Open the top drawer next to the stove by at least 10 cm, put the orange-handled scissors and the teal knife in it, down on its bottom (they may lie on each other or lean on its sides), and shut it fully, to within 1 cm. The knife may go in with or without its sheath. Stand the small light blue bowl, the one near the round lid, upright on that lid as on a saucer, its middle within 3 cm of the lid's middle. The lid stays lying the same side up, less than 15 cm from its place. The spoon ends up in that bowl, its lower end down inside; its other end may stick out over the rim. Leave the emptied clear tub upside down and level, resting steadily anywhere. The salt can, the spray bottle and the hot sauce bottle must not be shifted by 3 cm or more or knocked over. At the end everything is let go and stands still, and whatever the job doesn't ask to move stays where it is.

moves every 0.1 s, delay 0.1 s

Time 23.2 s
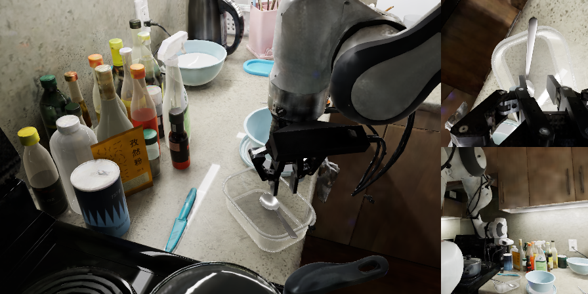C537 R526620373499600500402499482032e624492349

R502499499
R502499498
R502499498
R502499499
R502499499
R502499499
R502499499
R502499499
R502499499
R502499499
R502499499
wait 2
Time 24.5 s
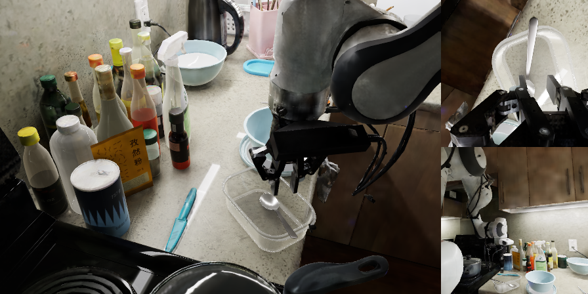C537 R526620373499600500402499482032e624492349

hold
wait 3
R500514500
R500525500
R499532500
R497535500
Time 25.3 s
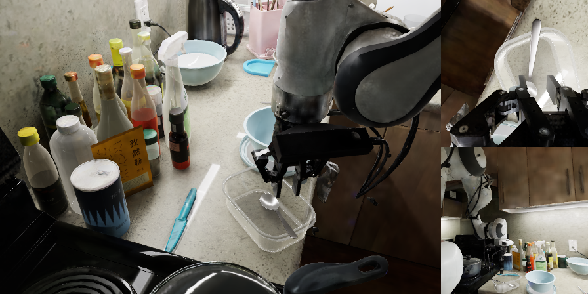C537 R527622373499600500402499483032e624492349

R495534501
R494529502
R494524502
R494520502
R494515502
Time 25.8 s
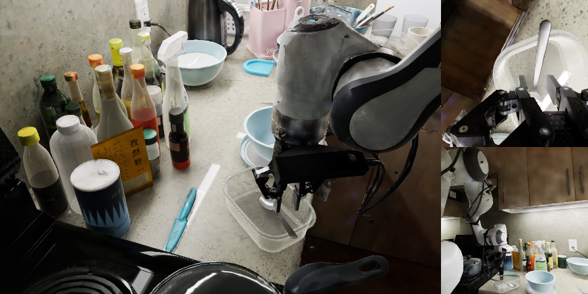C537 R528631373500600500401500483032e620495350

R494514502
R494514502
R494515502
R494516502
R495514502
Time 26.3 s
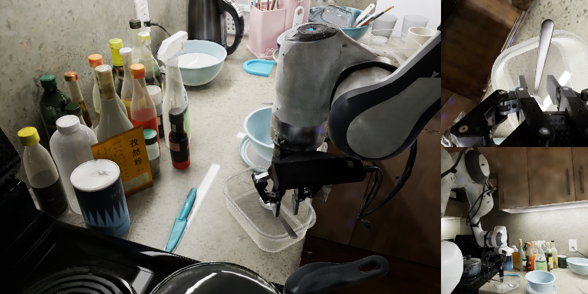C537 R528634373499600500401499483032e618496350

R495512502
R494509502
R494507502
R494507502500499500469
R494507502500499500469
